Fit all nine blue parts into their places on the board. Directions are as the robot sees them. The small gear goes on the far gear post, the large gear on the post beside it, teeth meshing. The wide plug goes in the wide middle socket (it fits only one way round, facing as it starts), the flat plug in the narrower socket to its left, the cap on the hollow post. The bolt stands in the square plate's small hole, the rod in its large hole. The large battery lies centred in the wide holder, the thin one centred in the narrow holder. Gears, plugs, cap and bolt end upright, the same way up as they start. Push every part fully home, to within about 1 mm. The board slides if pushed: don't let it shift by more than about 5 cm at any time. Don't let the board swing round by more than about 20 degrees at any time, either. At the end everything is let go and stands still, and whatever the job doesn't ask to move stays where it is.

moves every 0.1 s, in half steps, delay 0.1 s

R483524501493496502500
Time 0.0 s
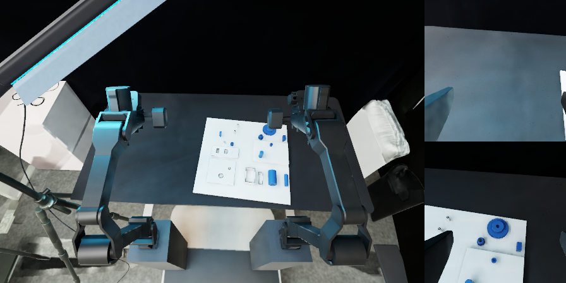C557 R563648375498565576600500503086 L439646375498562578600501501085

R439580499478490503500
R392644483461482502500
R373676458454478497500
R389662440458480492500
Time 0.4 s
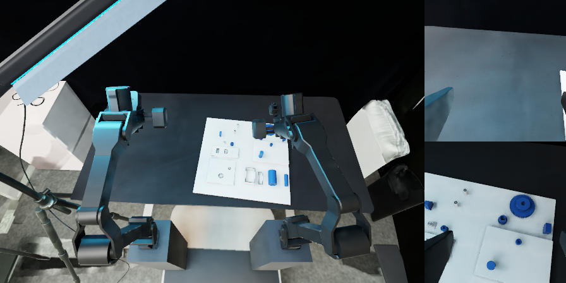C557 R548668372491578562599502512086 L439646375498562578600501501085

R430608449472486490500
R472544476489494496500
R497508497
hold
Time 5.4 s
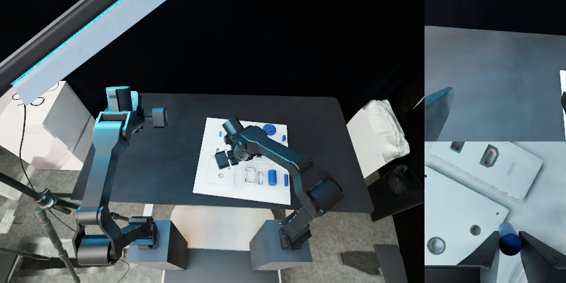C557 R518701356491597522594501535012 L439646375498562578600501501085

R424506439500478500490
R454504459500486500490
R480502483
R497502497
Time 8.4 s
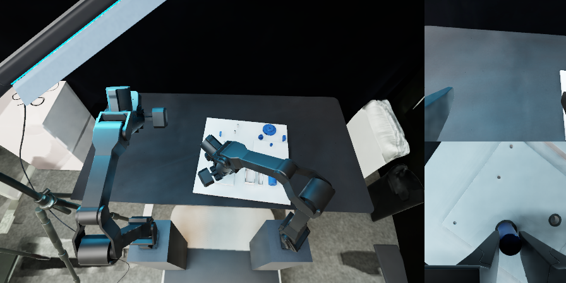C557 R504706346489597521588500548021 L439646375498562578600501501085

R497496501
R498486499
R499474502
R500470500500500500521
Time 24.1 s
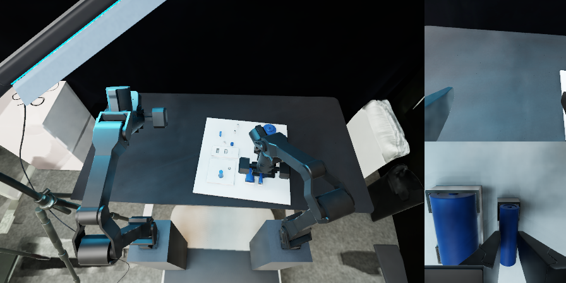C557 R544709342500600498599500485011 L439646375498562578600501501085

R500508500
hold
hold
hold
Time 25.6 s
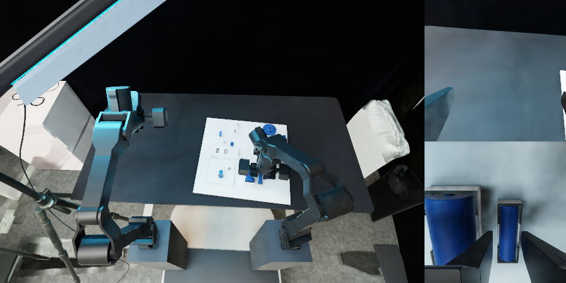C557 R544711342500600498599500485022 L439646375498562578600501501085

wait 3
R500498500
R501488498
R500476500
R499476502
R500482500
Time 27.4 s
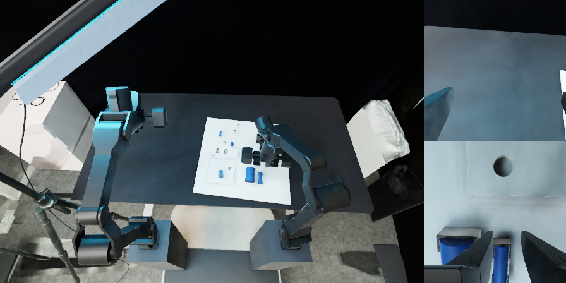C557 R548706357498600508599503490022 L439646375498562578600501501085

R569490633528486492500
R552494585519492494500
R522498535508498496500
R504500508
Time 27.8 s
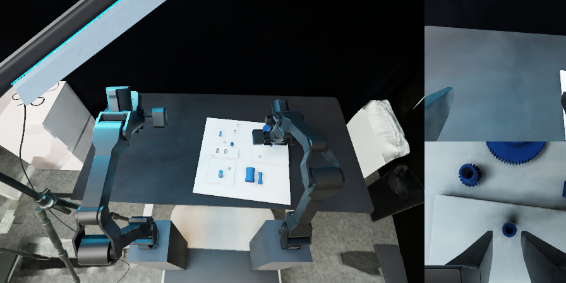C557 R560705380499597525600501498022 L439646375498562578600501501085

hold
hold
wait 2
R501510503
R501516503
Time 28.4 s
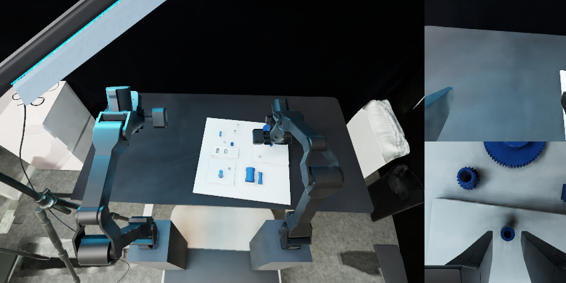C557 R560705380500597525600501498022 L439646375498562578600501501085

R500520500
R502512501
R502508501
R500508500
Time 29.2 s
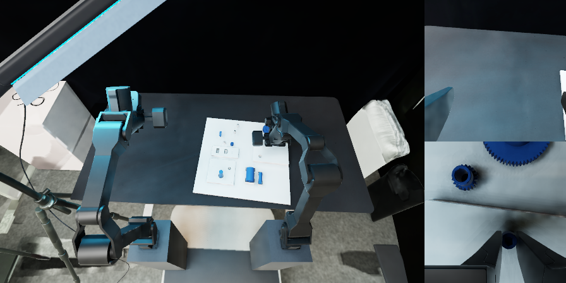C557 R560709381500597525600501498009 L439646375498562578600501501085

R500500500500500500491
R500502500500500500491
R500488500
R501478498
R500468500
R500468500
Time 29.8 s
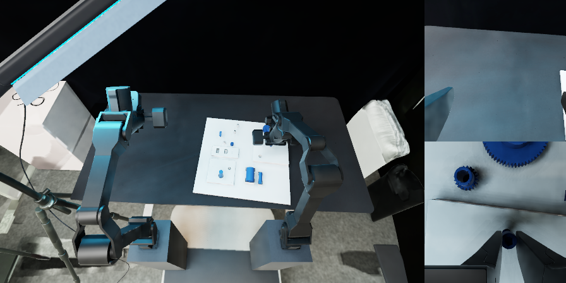C557 R560706380500597524600501498009 L439646375498562578600501501085

R500472500
R500484500
R500496500
hold
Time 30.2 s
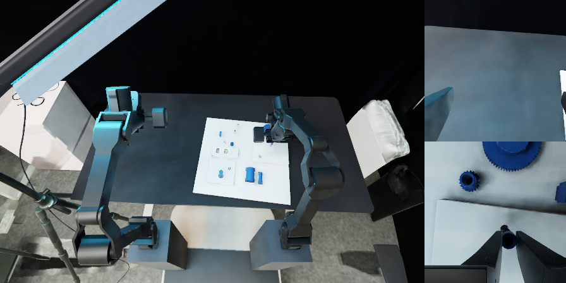C557 R560702380500597524600501498009 L439646375498562578600501501085

hold
R486500497500496500492
R451502488500490500492
R410504472500480500492
R378506455500472500492
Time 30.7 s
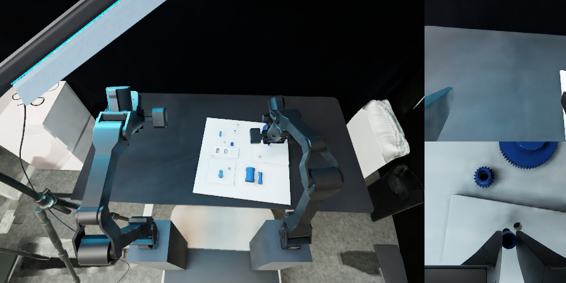C557 R554702379499597524600501503009 L439646375498562578600501501085

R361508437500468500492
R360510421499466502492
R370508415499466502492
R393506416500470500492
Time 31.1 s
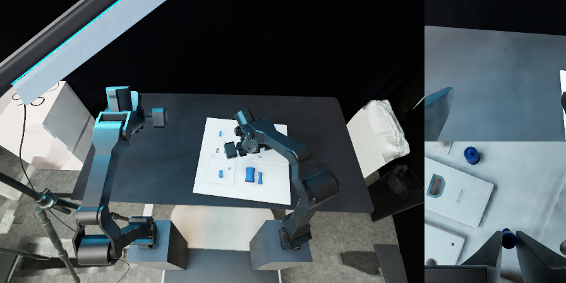C557 R527704366493597523597501526008 L439646375498562578600501501085

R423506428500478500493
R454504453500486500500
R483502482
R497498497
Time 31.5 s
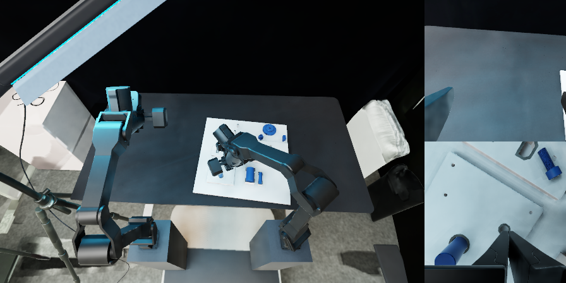C557 R513705354490597522592501539000 L439646375498562578600501501085

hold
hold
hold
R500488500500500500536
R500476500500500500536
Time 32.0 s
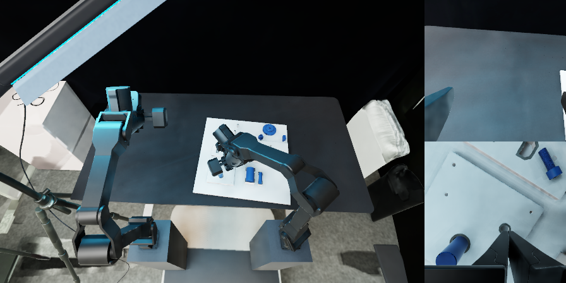C557 R513704354490597522592501539004 L439646375498562578600501501085

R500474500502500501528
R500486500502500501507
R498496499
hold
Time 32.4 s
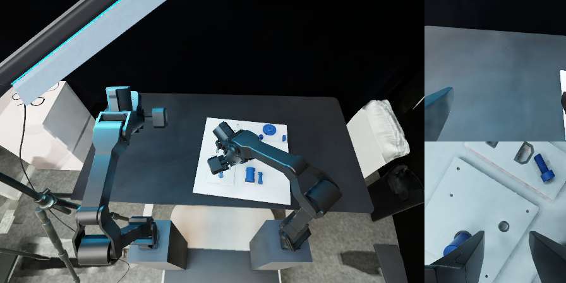C557 R513701354490597523592501539035 L439646375498562578600501501085

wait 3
R500500500499502502500
R501500503499506502500
R499500502497510503500
R501502504498516506500
R499502504497520509500
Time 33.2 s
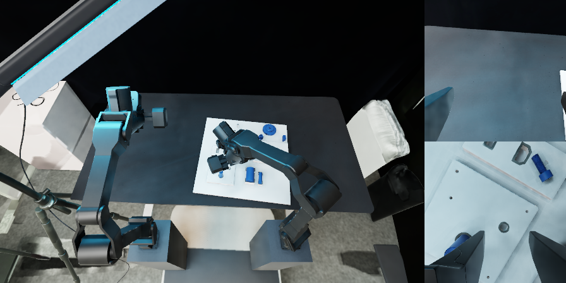C557 R513701354490597523594502534035 L439646375498562578600501501085

R503504505494526511500
R500502506494530513500
R501504509496536513500
R499506510495538515500
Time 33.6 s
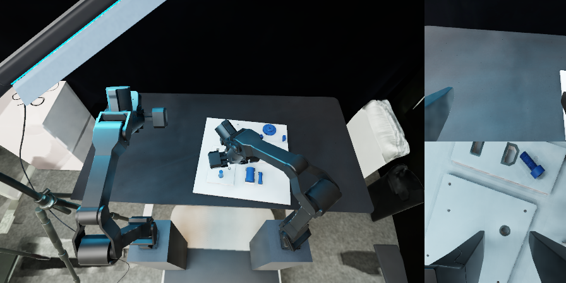C557 R514701355487597522598509516035 L439646375498562578600501501085

R501506511493542515500
R501506511492544516500
R501506511492548518500
R503506511489550520500
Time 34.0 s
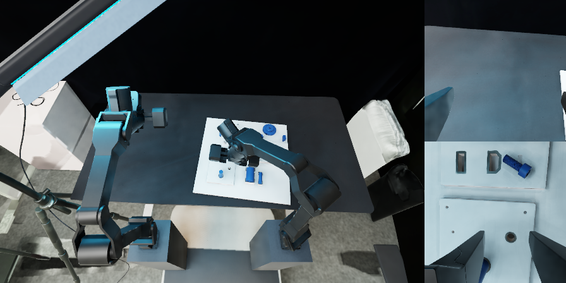C557 R514702357484596523597520486035 L439646375498562578600501501085

R503504511489552521500
R504504514489554521500
R502506513489554521500
R502506513486556523500
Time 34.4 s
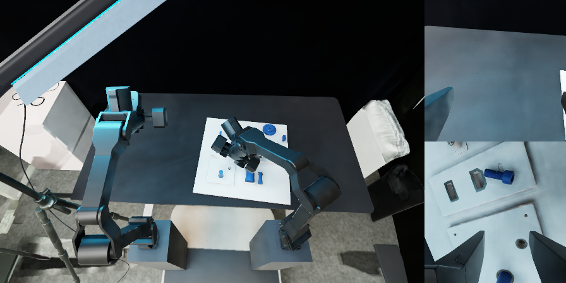C557 R514703360480595524582530450035 L439646375498562578600501501085

R504506514486556523500
R504504514486556523500
R504504514486556523500
R504504514486556523500
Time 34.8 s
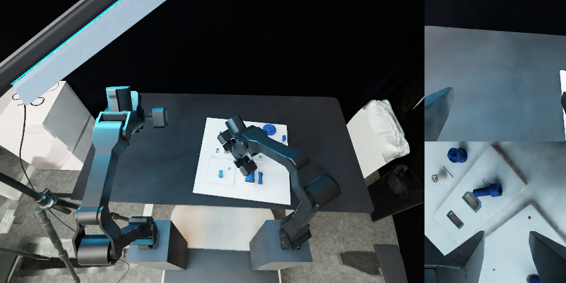C557 R515704362475594525551534421035 L439646375498562578600501501085

R504506514484554522500
R506504515484554522500
R506504515484552522500
R504504512484552522500
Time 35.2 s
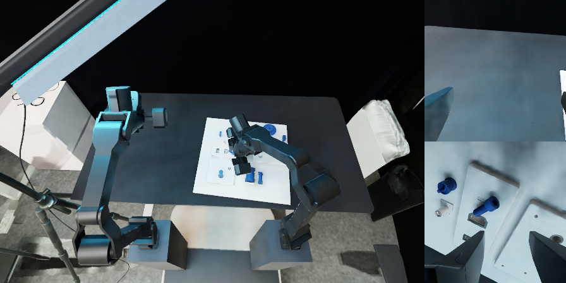C557 R516705365471592526512530405035 L439646375498562578600501501085

R504504512486548523500
R504504512485546520500
R504502512485544518500
R506502513488540517500
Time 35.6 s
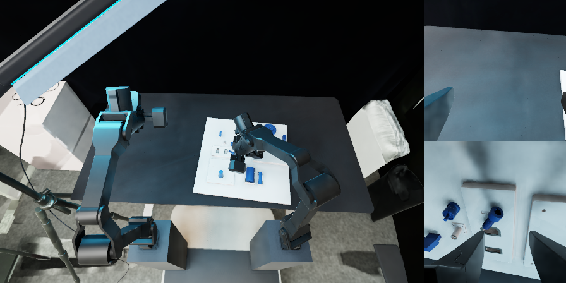C557 R516705367468591528475520405035 L439646375498562578600501501085

R506504508488536517500
R506502508488534517500
R504502508489530515500
R504502508490526511500
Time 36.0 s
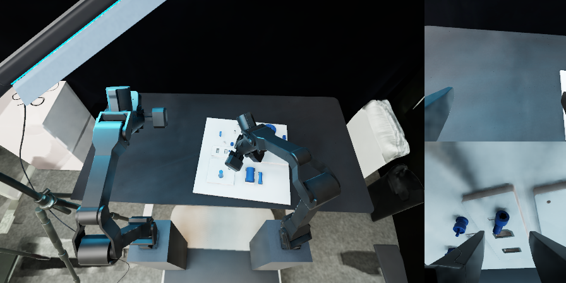C557 R517705369465589529450509414035 L439646375498562578600501501085

R503502505491522509500
R501500504493518508500
R501500503496512507500
R501502503497506503500
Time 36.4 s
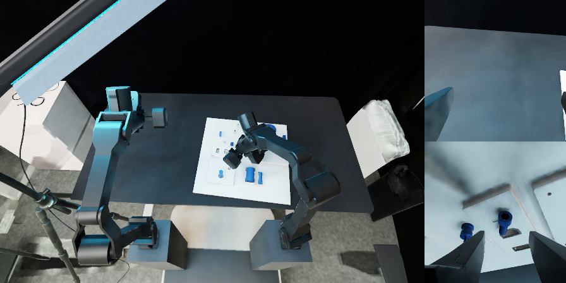C557 R517706370464589530438501421035 L439646375498562578600501501085

hold
hold
hold
hold
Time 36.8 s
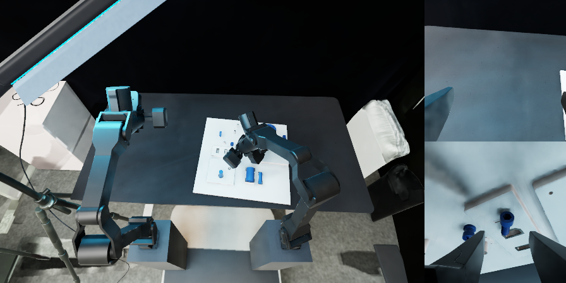C557 R518706371464588529437500422035 L439646375498562578600501501085

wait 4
R500508500502502501489
R498518499502502501489
R498526499
R500524500
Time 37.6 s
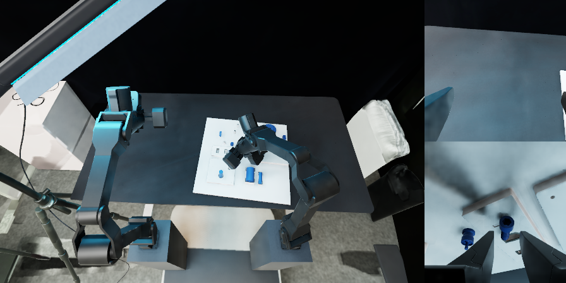C557 R517708371464588530436500423023 L439646375498562578600501501085

R500518500
R500512500
R500504500500500500476
R503502499498500499476
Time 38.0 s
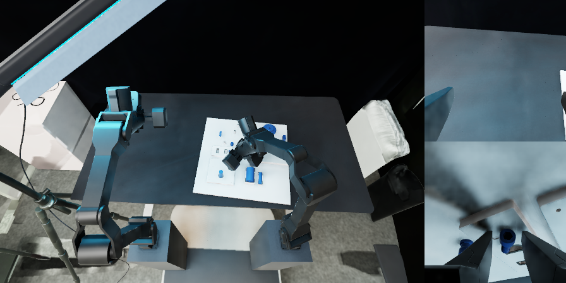C557 R517711371464588531436501423017 L439646375498562578600501501085

R503502499498500499490
R502502501500500500492
R500500500500500500492
R500500500500500500492
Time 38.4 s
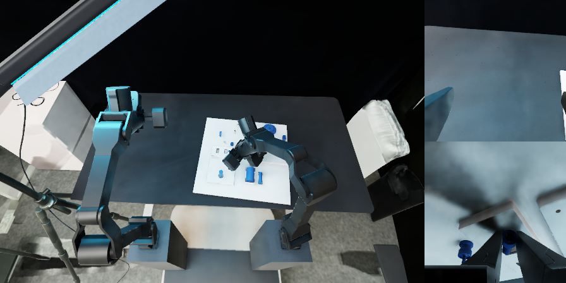C557 R517711371464588530436500423009 L439646375498562578600501501085

R500486500
R501478498
R500470500
R500468500
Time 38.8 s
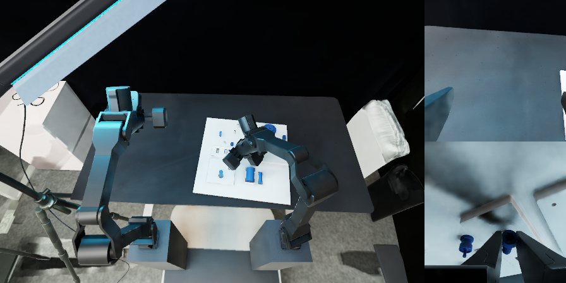C557 R517708370464588530436500423009 L439646375498562578600501501085

R500468500
R502480501
R500480500
R500474500
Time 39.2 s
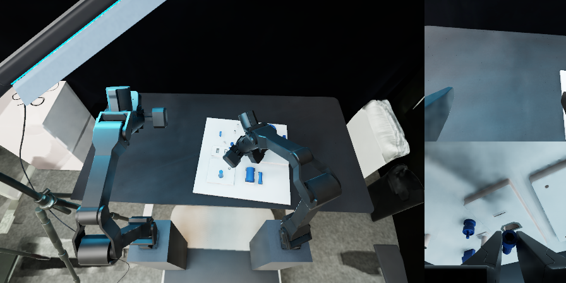C557 R517703370464588530436500423009 L439646375498562578600501501085

R500470500
R500470500
R500468500
R499478502
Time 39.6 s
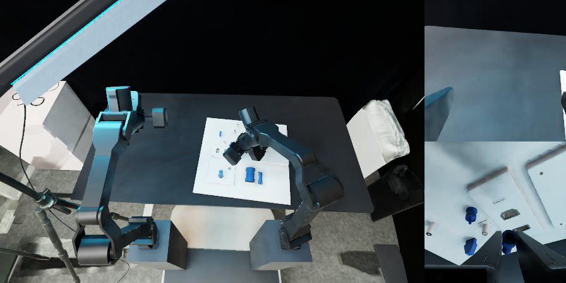C557 R517698370464588530436500423009 L439646375498562578600501501085

R500492500
R500498500
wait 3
R499500502503496499492
R498502499506490496492
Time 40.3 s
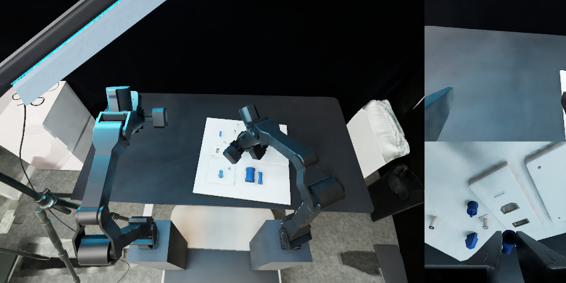C557 R517696371464588530436500423009 L439646375498562578600501501085

R499504497511486493492
R495504496513482492492
R495502496516478491492
R493504496516474489492
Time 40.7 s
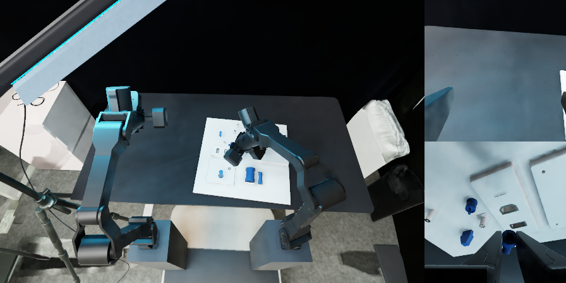C557 R517697370464588532445508417009 L439646375498562578600501501085

R495506496520470485492
R494506494522468484492
R494506494525466483492
R494506494525464481492
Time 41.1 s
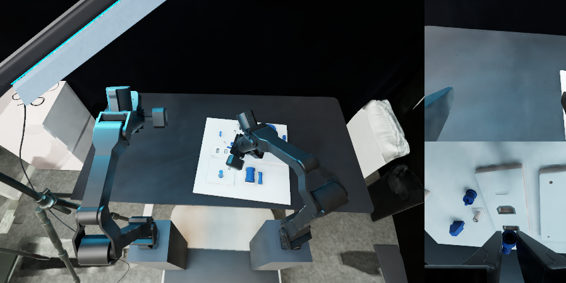C557 R516698369465586537465524410009 L439646375498562578600501501085

R492506493526460479492
R492506493528458478492
R492506491531458477492
R495506490532458475492
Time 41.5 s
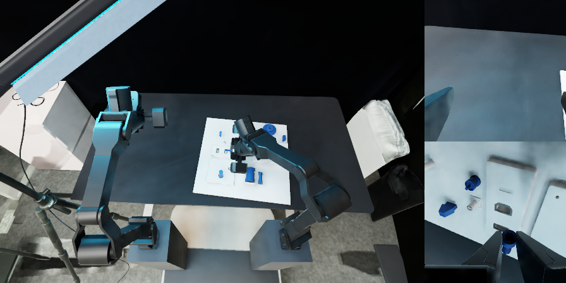C557 R514699367465584542496544410009 L439646375498562578600501501085

R493506489532456473492
R493504489533456471492
R496504488533456471492
R496504488533456471492
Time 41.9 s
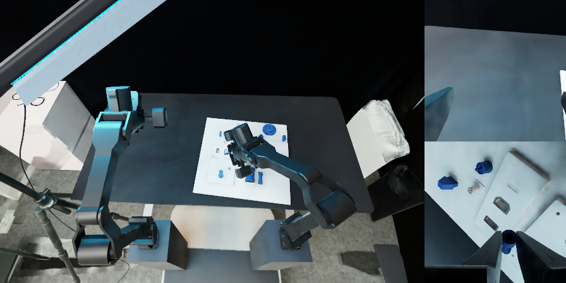C557 R513700365466580550531559426009 L439646375498562578600501501085

R496504488534458469492
R496502488534458467492
R496502488532458467492
R496502488532460468492
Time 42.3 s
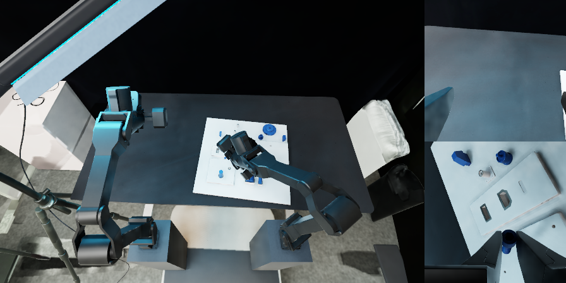C557 R512701363466575556564563455009 L439646375498562578600501501085

R496500486534462469492
R499502485532464467492
R500500487532466468492
R500500487530466468492
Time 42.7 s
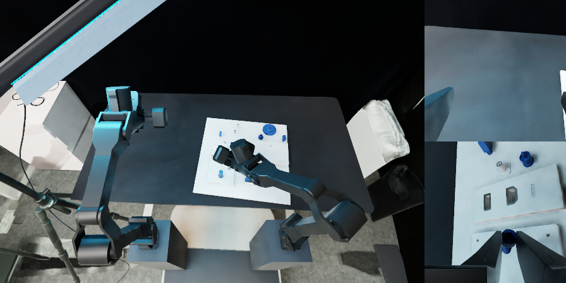C557 R512701360465570562584553488009 L439646375498562578600501501085

R500500487529468470492
R500500487527472471492
R500500487526474473492
R502498488526476473492
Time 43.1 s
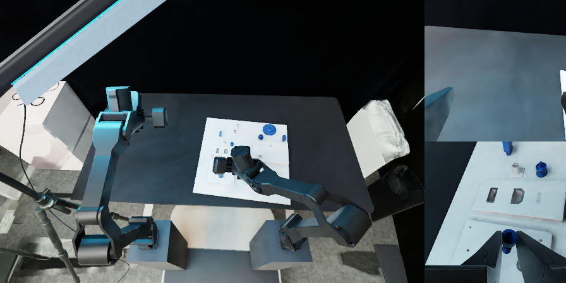C557 R512701358464565567593534516009 L439646375498562578600501501085

R502498488523478474492
R501498490520480477492
R503500492517482480492
R503500492516486482492
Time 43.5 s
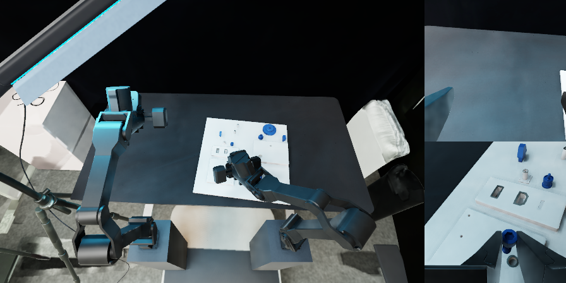C557 R512700356464560571593515535009 L439646375498562578600501501085

R502500494513488485492
R502500494510490489492
R501498498507494492492
R501500498506496496492
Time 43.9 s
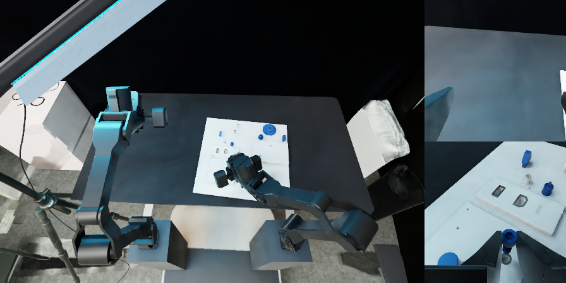C557 R513700355463558573590503543009 L439646375498562578600501501085

hold
hold
hold
hold
